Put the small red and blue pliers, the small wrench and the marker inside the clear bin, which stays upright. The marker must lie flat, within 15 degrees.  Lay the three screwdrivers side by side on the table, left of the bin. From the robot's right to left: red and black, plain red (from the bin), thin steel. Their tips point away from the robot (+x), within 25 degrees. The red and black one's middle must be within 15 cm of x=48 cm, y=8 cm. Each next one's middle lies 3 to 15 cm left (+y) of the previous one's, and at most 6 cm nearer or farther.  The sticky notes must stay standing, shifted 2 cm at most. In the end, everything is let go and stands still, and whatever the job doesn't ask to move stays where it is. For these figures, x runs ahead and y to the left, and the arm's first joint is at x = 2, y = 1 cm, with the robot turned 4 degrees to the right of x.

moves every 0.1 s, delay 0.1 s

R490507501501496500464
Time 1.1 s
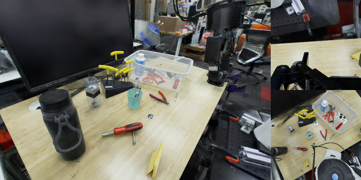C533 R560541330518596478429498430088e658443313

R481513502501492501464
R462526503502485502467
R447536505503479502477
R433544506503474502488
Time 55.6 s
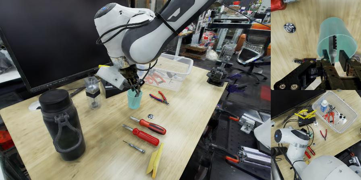C533 R507588379530592526431502572026e585462333

R500523508500500503500
R498517506500500503500
R497513505500500503500
R497511505500500503500
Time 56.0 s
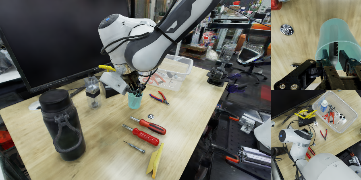C533 R508592380530592526431502572026e583464333

R496510505500500503500
R497509505
R496509504
R496509504
R496509504
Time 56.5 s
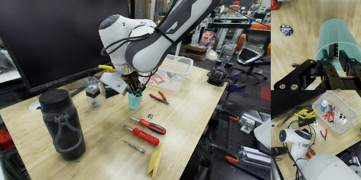C533 R508593380529592526431501572026e583464334

R498508504
R499505502
R499502501
hold
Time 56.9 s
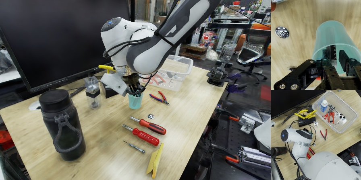C533 R507595381527593526431500572026e582464334

R499499498
R499499498
hold
hold
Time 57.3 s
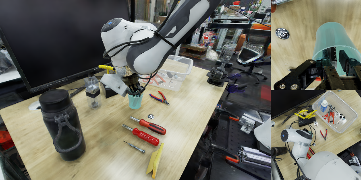C533 R507595381527593526431500572026e582465334

R500498501
R500498502
R500498501
R500498501
R500498500
R500498500
R500498500500500500474
R500498501500500500474
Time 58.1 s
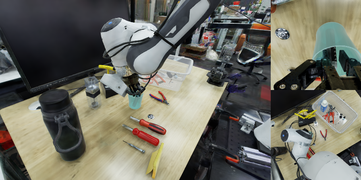C533 R507595381527593526431500572022e582464334

R500498501500500500478
R500498501500500500483
R501492501500500500483
R501486501500500500483
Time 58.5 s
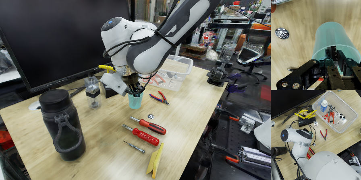C533 R507595381527593526431500572017e583464334

R503471502
R506459502
R511440505499499498490
R514426507499498499490
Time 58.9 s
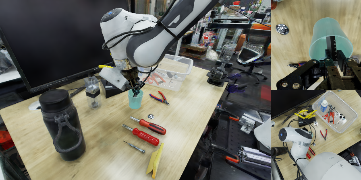C533 R506585382526593526431499573017e588460335

R525435517495492502490
R536450527491486506490
R549470534487482507490
R555484536484480509490
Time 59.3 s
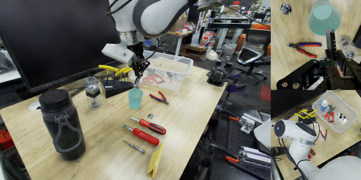C533 R512567390519595524425499566017e600452336

R555491533482479511490
R552493530481479511490
R549493528480478511490
R547493528480478511490
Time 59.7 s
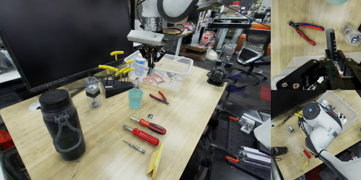C533 R528563403507599509413502549017e614446340

R545493530480478510490
R544493533480478510490
R545494533478477508490
R544493534477476506490
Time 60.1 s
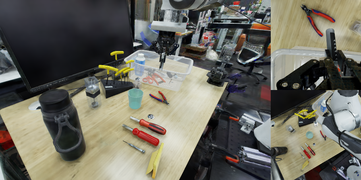C533 R543561415498600491404501529017e620444344

R542495538477476505490
R539500543477476504490
R537513546477476502490
R535525548476475501490
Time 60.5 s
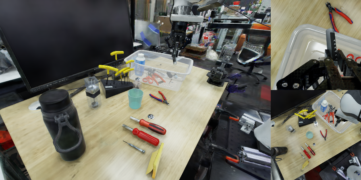C533 R562558427499594466400500503017e616449354

R526549542479479500490
R518568537483483499490
R505581524488488499490
R496585513492492499490
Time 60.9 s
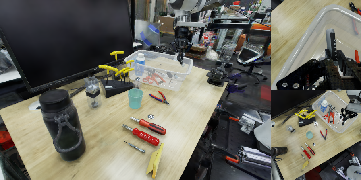C533 R571572436506589454401501489017e607458366

R490576506495496500490
R489566506498498502490
R490552507
R492542508
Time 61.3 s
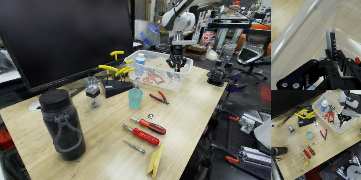C533 R570595435510586450401502485017e599469375

R493530508
R493522508
R492516507
R492513506
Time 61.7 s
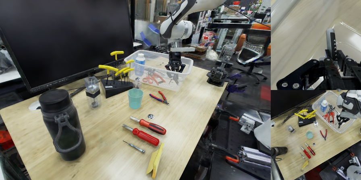C533 R570600436509586450401502485017e597472377

R492511506
R493509505
R494508505
R494508505
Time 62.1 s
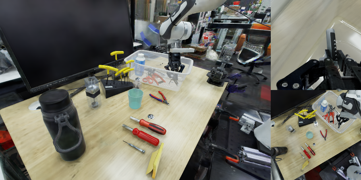C533 R570601436509586450401502485017e597473377

R494508505
R494508505
R495507504
R497505503
R499502502
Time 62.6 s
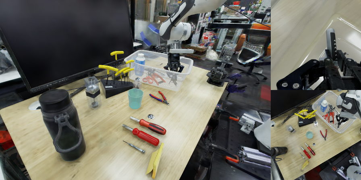C533 R568603437507586450401500485017e596474378

hold
hold
R501498500
R501498500
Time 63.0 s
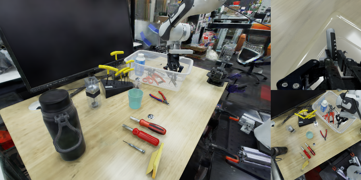C533 R568603438507587450401500485017e596475378

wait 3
R500499498
R500499498
R500499498
R500499498500500499514
R500499498500500499513
R500499498500500499513
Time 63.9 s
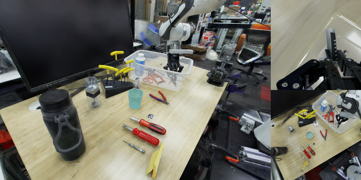C533 R568603438507587450401500485025e596475378

R500499498500500499505
R500488504
R499478510
R496457516501491500500
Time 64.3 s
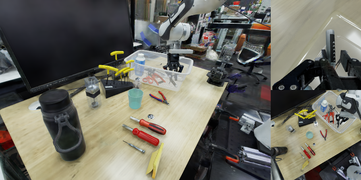C533 R568602438507587451401500485030e596474378

R494439519502483500500
R492433510504467500500
R490435500505455501500
R489446486506445502500
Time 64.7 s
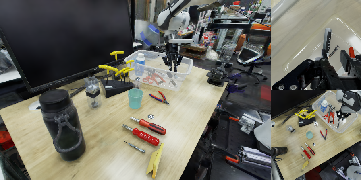C533 R565584443517589457408499460030e597470374

R489457476506441503500
R492467468505439504500
R494474466505438506500
R496478464504437508500
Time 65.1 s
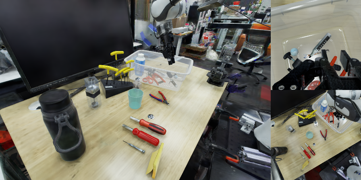C533 R558572435536592481455499411030e601459361

R497480462503437509500
R498481459502437509500
R497482457501437510500
R497484456499436510500
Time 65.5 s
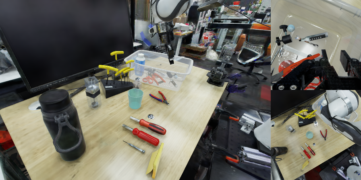C533 R555568426534594501509498400030e609450351

R496485456498436510500
R496488456497436509500
R494489456497436509500
R493493457496436508500
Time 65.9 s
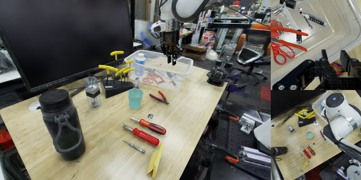C533 R552565414520597513567496426030e622444341

R492496457496436507500
R491503457495436506500
R490508456494436505500
R488522455493437504500
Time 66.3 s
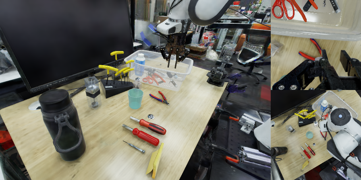C533 R549566401506599514598497482030e630441336

R488534457493437503500
R489549465494448502500
R491561474496459501500
R492560487498473501500
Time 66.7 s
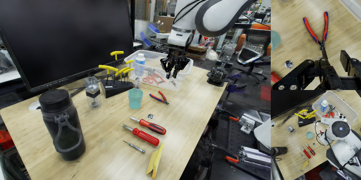C533 R547577389498600507593499537030e628442336

R493556495499484500500
R493538501500491501500
R493521503501495501500
R492508504501497502500
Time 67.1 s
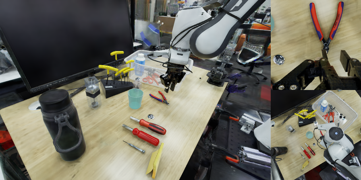C533 R547591387499600505588499548030e619444339

R491500503501498502500
R491498503501498502500
R491499503
R493500502
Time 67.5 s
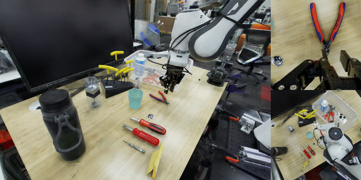C533 R546591387498600506587499549030e617444340

R496501501
R498502500
R499502500
hold
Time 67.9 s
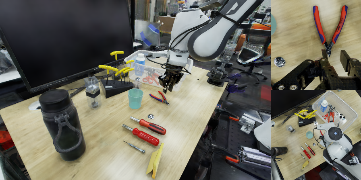C533 R545591387497600506587500550030e617445340

hold
hold
hold
hold
R498508502500500500536
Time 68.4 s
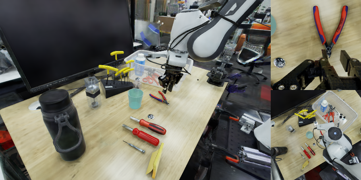C533 R545591387497600506587500550030e615445340

R496517504500499500536
R495531509500498500533
R494542513500498500523
R494539515500498499514
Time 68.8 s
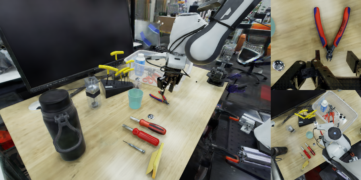C533 R544598389496600506586500551064e609448343

R494533516500498499505
R495523512e483514522
R496516508e492510521
R498510506
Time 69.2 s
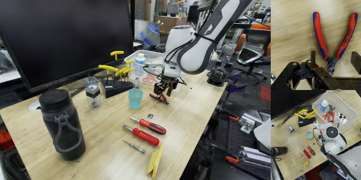C533 R542606392497600506585500553066e603452346

R500506505
R500503502
hold
hold
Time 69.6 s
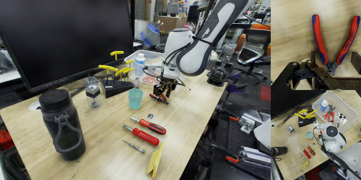C533 R542608392496600505584500554066e602453349

hold
hold
R501499502
hold
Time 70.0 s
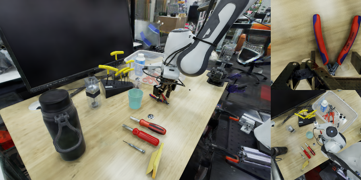C533 R542608393496600506585500553066e602453350

hold
hold
hold
hold
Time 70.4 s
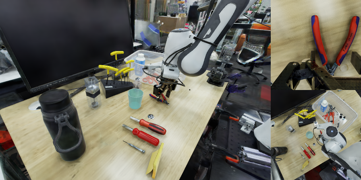C533 R542608393496600506585500553066e602453350

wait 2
R500499500500499500460
R500499500500499500460
R500499500500499500460
R500499500500500500460
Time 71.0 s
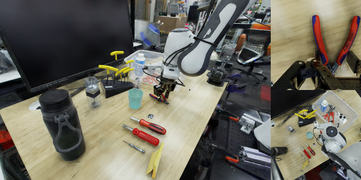C533 R542607393496600506585500553039e602453350

R502500500500500500460
R503500499500500500465
R503494499500500500465
R503488499500500500465
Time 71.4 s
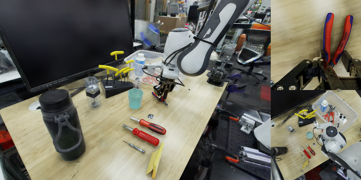C533 R542607393496600506585500553035e603452350

R503473499e524486494
R503459499e535480488
R505438499
R507422498
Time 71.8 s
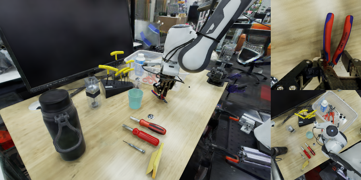C533 R541600394495600506585501553035e609449348

R507410496
R507404493
R507403491
R506404491
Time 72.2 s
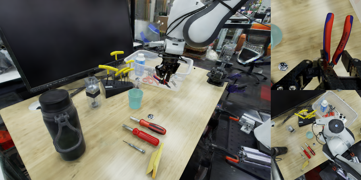C533 R541575395496600508585499552035e624443338

R505407494497504500490
R504409498497509500490
R504438510497526501490
R504466520497541501490
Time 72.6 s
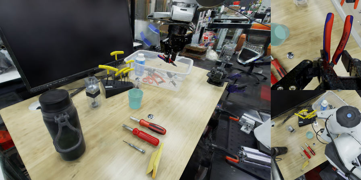C533 R543548397497599510590499544035e635440329

R507499527496552501490
R508519530495557500490
R509527532495559499490
R509528534496560500490
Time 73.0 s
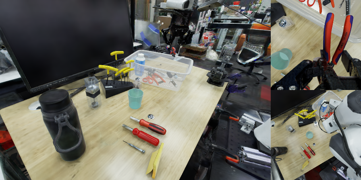C533 R549550407501600508598501482035e634440331

R508526536498560500490
R509524537499560500490
R508526538500560500490
R508529538500560500490
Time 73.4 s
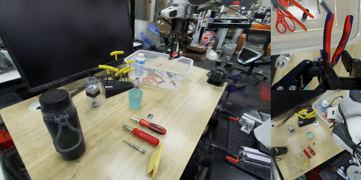C533 R554556416505600505574500433035e629441337

R507534540500560500490
R506538541500559500490
R504543542500559500490
R503546542500560501490
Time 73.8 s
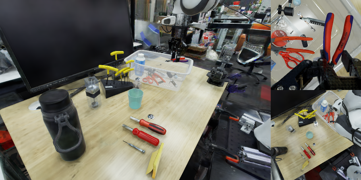C533 R560566427508600502522500402035e623444346

R502548542500560501490
R501550541500560501490
R499548538499557501490
R498547536499554502490
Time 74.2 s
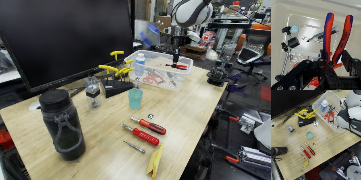C533 R564580438508600498462501408035e617450357

R495547528499540502490
R493548520500527501490
R491543511500515501490
R489538506499508501490
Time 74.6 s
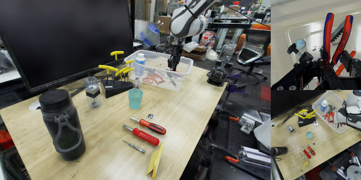C533 R566594444507600496434501425035e611456366

R489527504499505501490
R489519503500503502490
R489512503
R490508502
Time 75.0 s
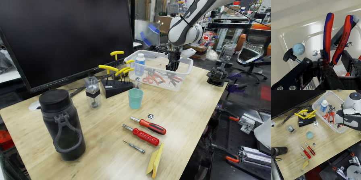C533 R565601445507600495432501427035e608460370

R491505501
R491504500
R491503500
R491503500
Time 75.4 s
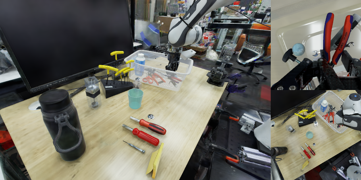C533 R565602445506600496432501427035e608460371

R491503500
R491503500
R492503500
R494502500
R497501501
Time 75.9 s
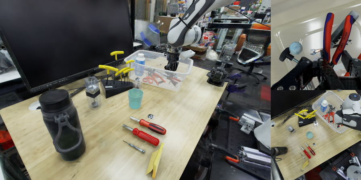C533 R563602445505600495431500428035e607461371

hold
R502499502
R502499501
hold
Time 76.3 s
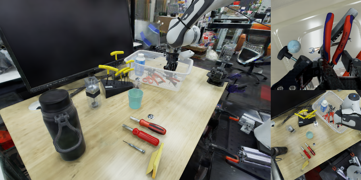C533 R563602445505600495431500428035e606461371

hold
hold
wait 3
R501499499499500500515
R501499499499500500515
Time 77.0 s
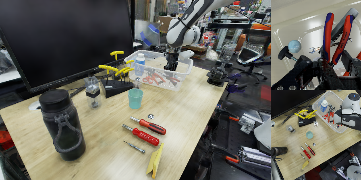C533 R563602445505600496431500428035e606461371

R501499499499500500515
R501499499499500499509
R501488499
R501477499
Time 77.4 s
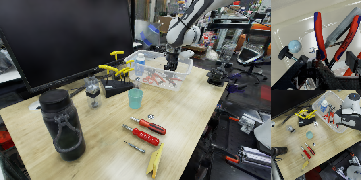C533 R563602445505600495431500428050e607460370

R504455497500500500500
R507435495501500501500
R511418491502500502500
R515409487502499502500
